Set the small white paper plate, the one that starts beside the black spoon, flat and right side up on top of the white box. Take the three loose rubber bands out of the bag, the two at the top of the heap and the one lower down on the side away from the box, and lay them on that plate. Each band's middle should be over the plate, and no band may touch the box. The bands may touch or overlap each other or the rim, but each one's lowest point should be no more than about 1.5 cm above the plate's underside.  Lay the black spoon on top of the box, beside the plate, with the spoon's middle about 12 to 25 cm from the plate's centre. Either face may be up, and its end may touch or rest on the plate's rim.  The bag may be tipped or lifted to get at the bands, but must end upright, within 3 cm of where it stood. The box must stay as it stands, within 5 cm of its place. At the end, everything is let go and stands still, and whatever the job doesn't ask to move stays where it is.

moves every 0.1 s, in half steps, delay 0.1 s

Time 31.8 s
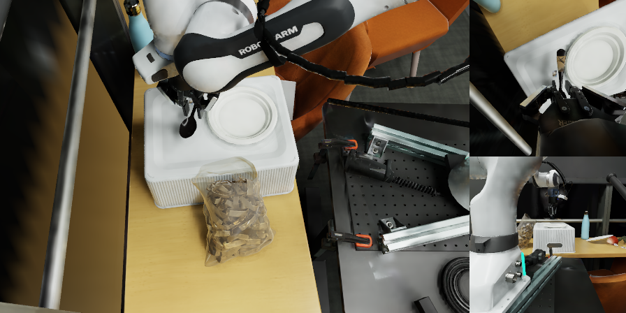C563 R473665367501600497597498475031e583559343

R451524509506494502490
R455522514506498504490
R457518516508500504490
R457512516508500504490
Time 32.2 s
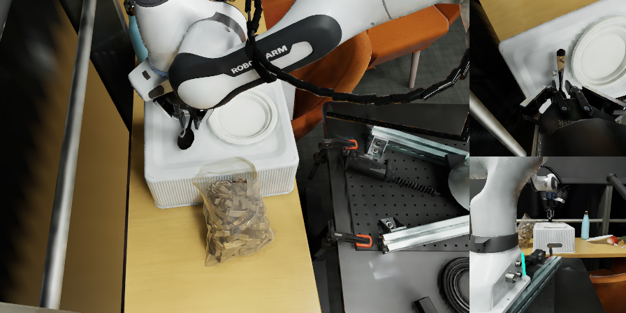C563 R471671363503600497598497481031e580563343

R457508516508500506490
R455508516508500506490
R457508518508502506490
R457508518508502506490
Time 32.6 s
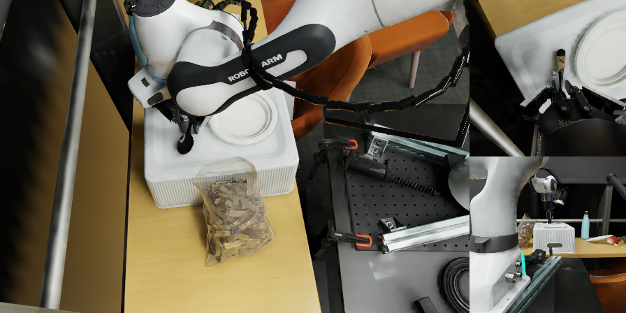C563 R470674362503600497598496481031e579565342

R459504520508502506490
R459498520508502506490
R461494522508502506490
R463492522508502506490
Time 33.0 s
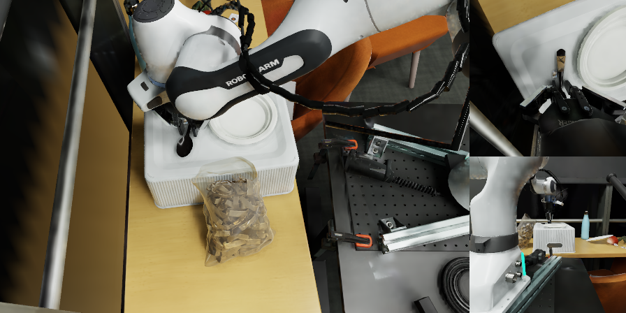C563 R470676361503600497598496482031e578567342

R465492522508502506490
R465492522508502506490
R467492520506504506490
R473492517504504504490
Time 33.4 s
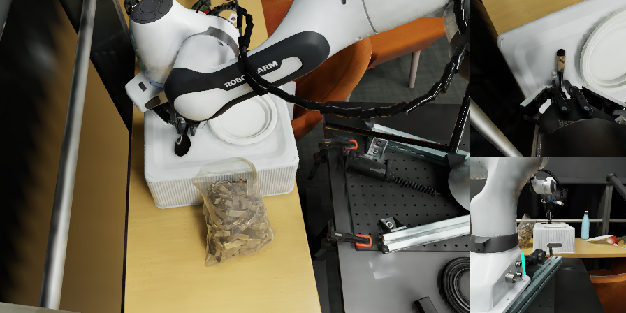C563 R468676362502600499598497482031e577568342

R483494513
R491494510
R500496504
R504498500
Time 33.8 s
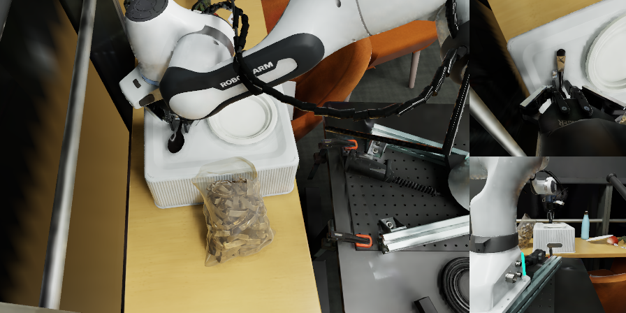C563 R464675364500600500598500481031e576570343

R506498498
R506498498
R506498498
R506498498
R506498498
R504498498
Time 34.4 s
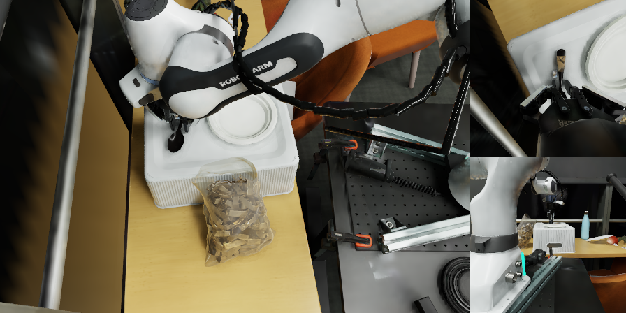C563 R464675364500600500598500481031e576570343

R504498498
hold
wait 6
R502498498500500500514
R502498498500500500514
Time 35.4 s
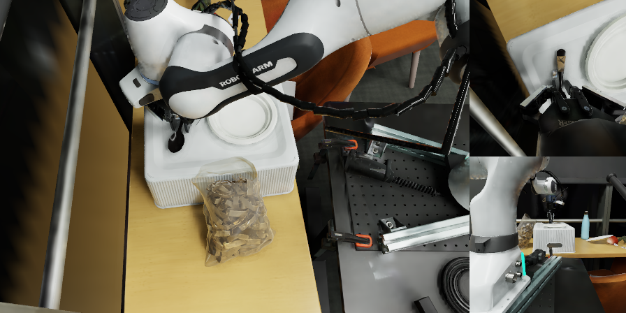C563 R465675364501600500598499481031e576570343

R502498498500500500514
R502498498500500500508
hold
hold
